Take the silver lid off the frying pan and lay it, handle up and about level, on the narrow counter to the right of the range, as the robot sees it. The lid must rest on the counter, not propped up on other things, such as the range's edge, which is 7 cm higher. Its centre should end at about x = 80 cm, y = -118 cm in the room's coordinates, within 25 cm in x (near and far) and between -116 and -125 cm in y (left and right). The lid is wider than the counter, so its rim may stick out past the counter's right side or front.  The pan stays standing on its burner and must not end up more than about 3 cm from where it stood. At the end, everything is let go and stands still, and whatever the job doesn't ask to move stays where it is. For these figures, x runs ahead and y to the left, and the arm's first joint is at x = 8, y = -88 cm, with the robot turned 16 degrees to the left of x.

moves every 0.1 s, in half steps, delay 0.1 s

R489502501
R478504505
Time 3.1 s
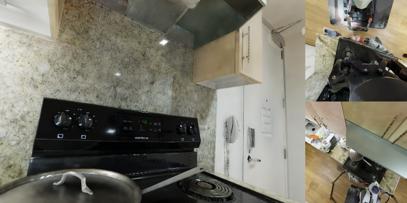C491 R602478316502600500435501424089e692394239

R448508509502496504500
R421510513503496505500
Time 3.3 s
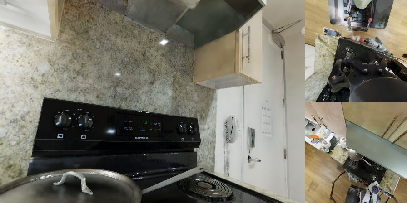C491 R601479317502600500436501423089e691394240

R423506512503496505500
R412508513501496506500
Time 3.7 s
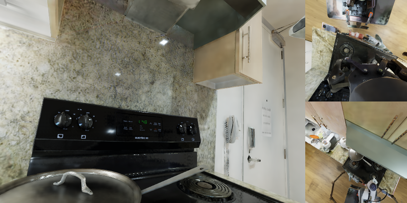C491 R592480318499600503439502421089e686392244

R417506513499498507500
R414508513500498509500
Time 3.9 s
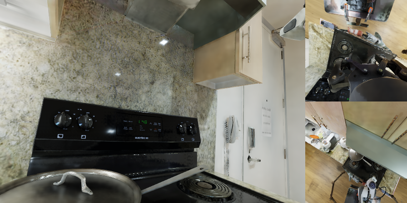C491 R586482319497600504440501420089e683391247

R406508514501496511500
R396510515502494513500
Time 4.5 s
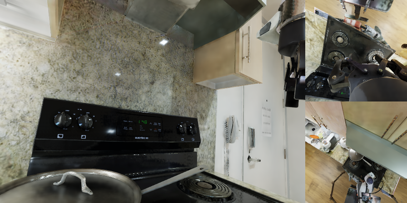C491 R569485322491599506444500417089e672389254

R416508512501494511500
R414512513501492511500
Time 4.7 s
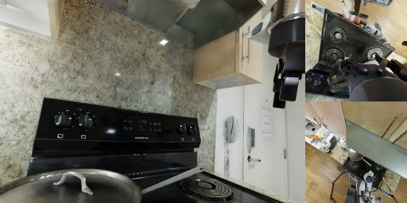C491 R563486323488599508446500416089e669389256

R408512513502492513500
R396514515503490514500
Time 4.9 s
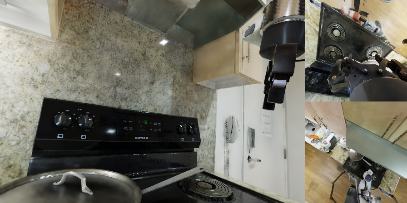C491 R556487324484598509447499415089e665389259

R416510512501490511500
R412514513501488511500
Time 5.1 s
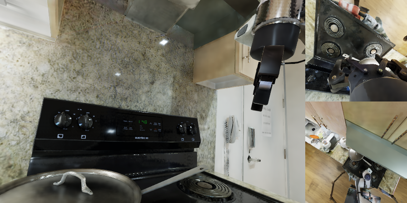C491 R551488324482598510449499414089e662390261

R407514516502488513500
R396516517504486516500
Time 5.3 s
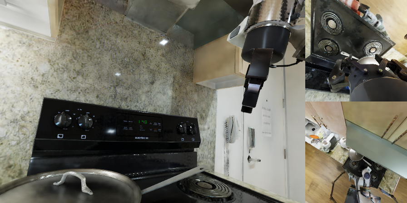C491 R546489325480597510451499413089e659390263

R417512513502490513500
R415514514502488513500
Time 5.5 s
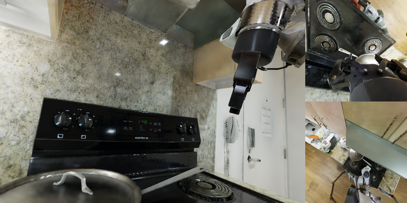C491 R539491326475596511454499411089e654391266

R409514515502488513500
R396516517503486514500
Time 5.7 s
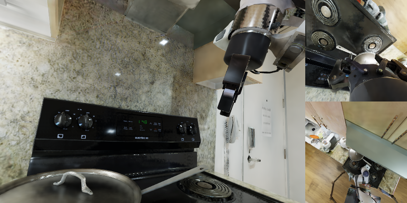C491 R535492327474596512455498411089e651392267

R415514514503490510500
R411518514504490512500
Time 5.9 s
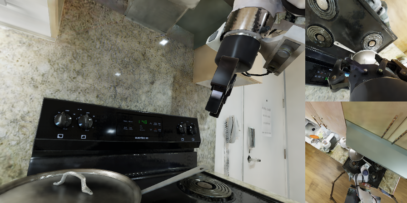C491 R529493328471595512457498410089e648393269

R405518517504488512500
R397520519505486513500
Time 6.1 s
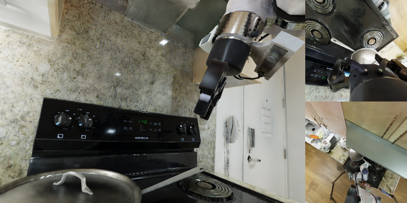C491 R524495329468594512459498409089e644395271

R416514516504488512500
R413518518504490512500
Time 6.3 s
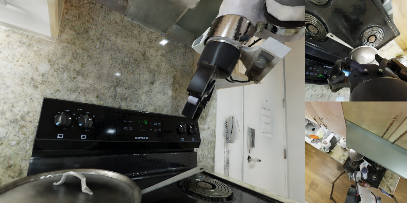C491 R516497330464593513462498407089e639397274

R408518518504488512500
R397520519505488513500
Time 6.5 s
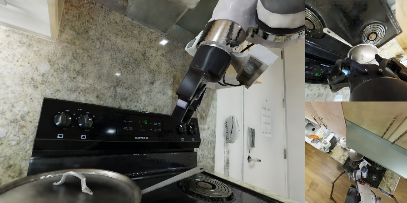C491 R513498330463592513464498407089e637399275

R414516517503490510500
R411520519503490510500
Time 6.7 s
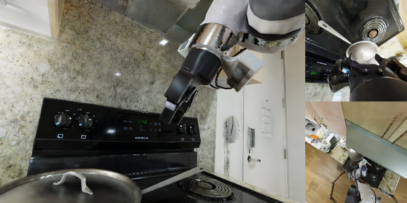C491 R506500331459590513466498406089e632402278

R405520520505490509500
R396520522505490511500
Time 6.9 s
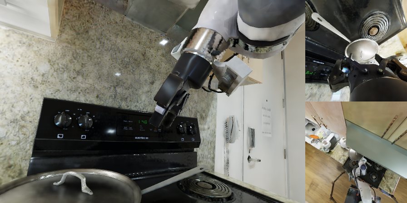C491 R502502332458590513467498406089e629404279

R413518518505490509500
R420518519505492509500
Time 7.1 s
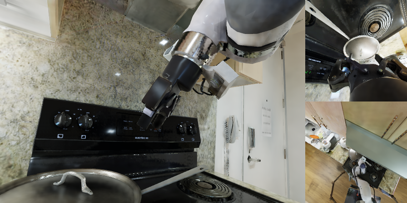C491 R496503333456589513469498405089e625407281

R427516520504492507500
R430512518505492506500
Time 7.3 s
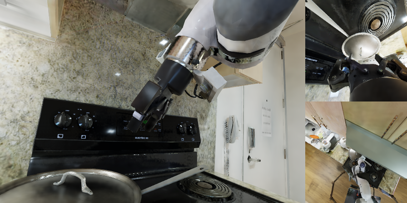C491 R492505333454588512470498405089e622410283

R437508517505494506500
R444506513505494504500
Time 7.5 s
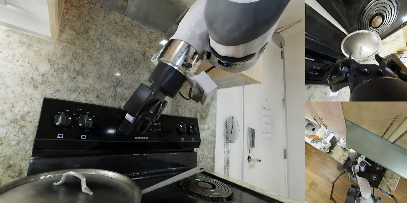C491 R488506334453588512471498404089e620413284

R453504513505494504500
R464502514505494504500
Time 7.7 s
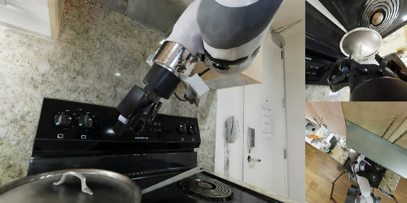C491 R485507334452587512472498404089e618415284

R469502514505496502500
R470502511505496502500
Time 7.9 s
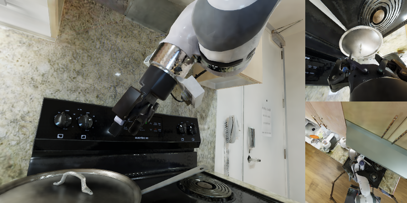C491 R483508335452587512472498404089e616416285

R469502509504496503500
R467502510504496503500
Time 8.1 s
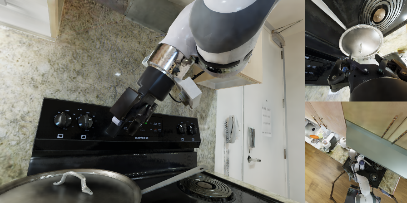C491 R481508335451587512473498404089e615417285

R472502512
R478500509
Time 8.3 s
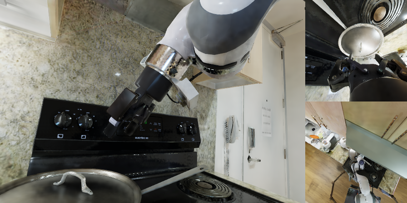C491 R480508335451586512473498404089e615418286

R482498509
R486496507
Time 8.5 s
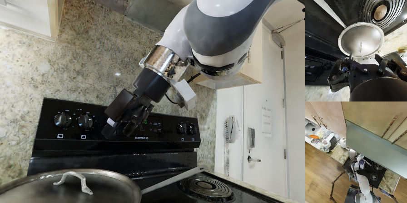C491 R479509335451586512473498404089e614419286

R488496506
R489496505
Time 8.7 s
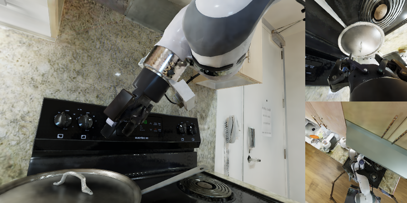C491 R479509336450586512473498404089e614419286

R491498505
R495500503
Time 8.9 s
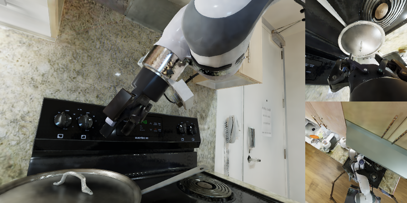C491 R478508336450586513474499404089e614420286

hold
hold
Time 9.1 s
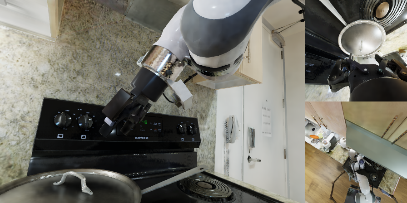C491 R477508336450586513474499403089e613420286

hold
hold
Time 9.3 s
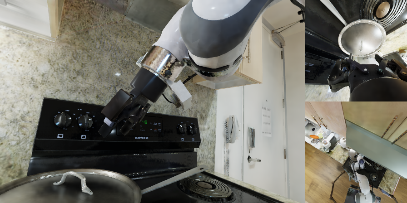C491 R477508336450586513474499403089e613420286

hold
hold
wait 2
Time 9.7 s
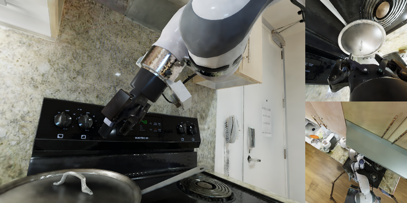C491 R477508336450586513474499403089e613420286

hold
R494506501500500500493
R487514502500500500493
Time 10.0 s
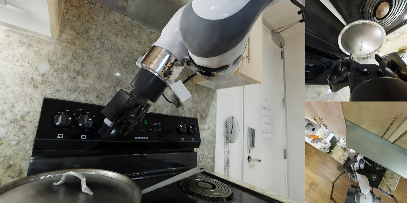C491 R477508336450586513474499403088e613421286

R467534506500500500488
R446554508500500500494
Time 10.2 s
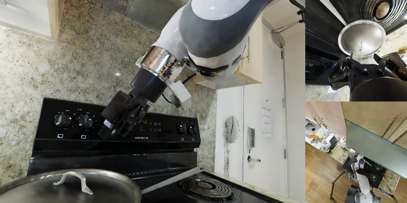C491 R477509336451586512475499403081e612422287

R446552510500500500495
R438562511501502502493
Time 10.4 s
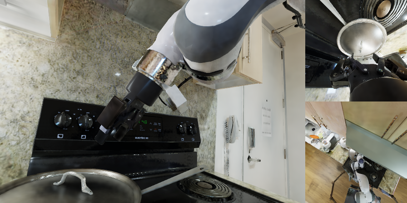C491 R474512336451586512475499403075e610424287

R434566516501502502493
R437562517501502502495
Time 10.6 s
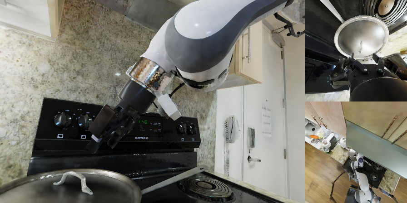C491 R470518336451586511476499403068e607431288

R439558518503504501494
R446552517504504503494
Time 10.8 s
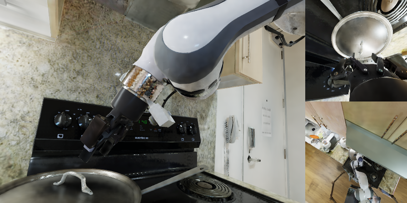C491 R468521337451587511476499403068e604435289

R452544516504504503494
R459534512
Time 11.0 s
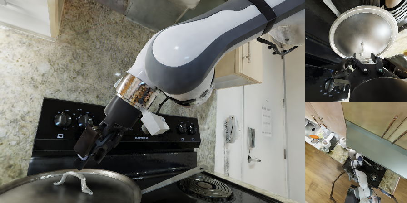C491 R465525338451586511476499403062e602440289

R465528511501504502494
R471522510501504502494
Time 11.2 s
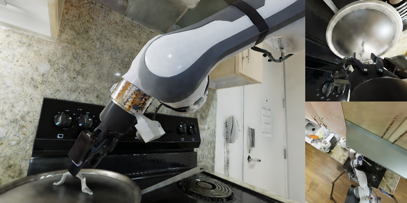C491 R462528338451586511476499403062e600445290

R473518509501504502495
R477518507
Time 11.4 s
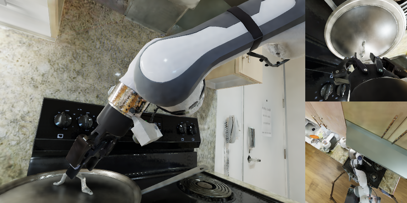C491 R461530339451586511476499403056e599448290

R479518506
R480518506503504501493
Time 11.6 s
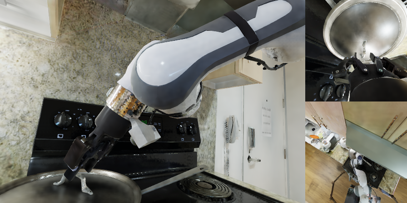C491 R460531339451586511476499403056e598450290

R482518505503504501493
R484514504503504501468
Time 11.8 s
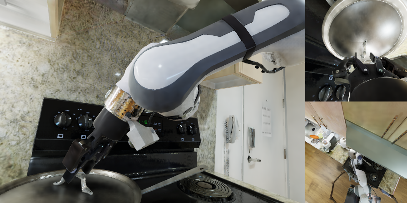C491 R459532339451586511476499403052e598452290

R487508502501504502474
R490504503501504502476
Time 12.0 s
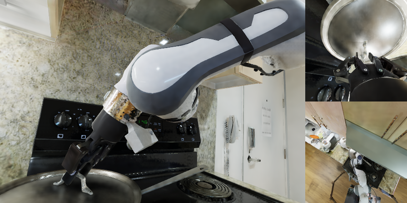C491 R458533340451586511476499403041e597454290

R492502502501504502486
R494502501
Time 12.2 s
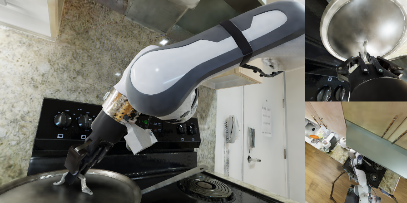C491 R458533340450586511476499403024e597454290

R494502501
R496504500
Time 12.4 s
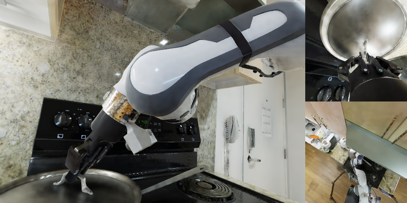C491 R458533340450586512476499403022e597455290

R496502500
hold
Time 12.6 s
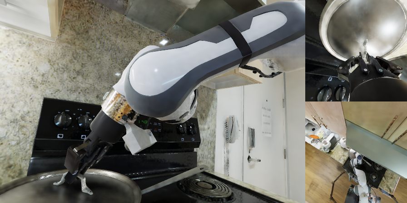C491 R457533340450586512475499403022e597455290

hold
hold
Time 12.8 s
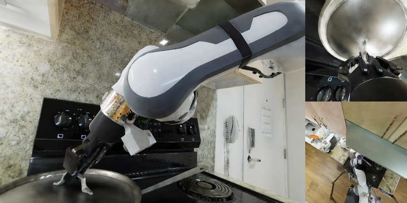C491 R457533340450586512475499403022e597456289

hold
R503500501500500500478
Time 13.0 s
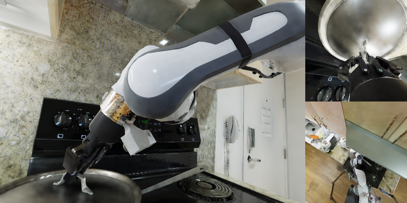C491 R457533340450586513474499403022e597456289

R502500499500500500478
R502500499500500500481
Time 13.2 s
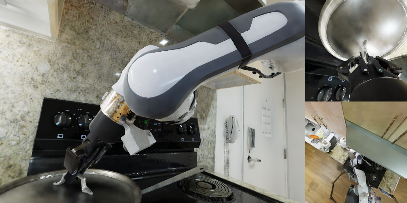C491 R457533340450586513474499403015e597456289

R504502503500500500489
R503502501500500500489
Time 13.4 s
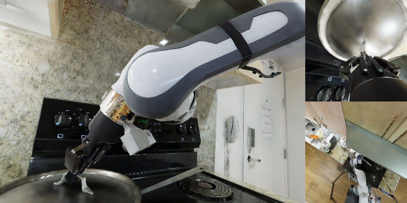C491 R457533340450586513474499403011e597456289

R503500501500500500489
hold
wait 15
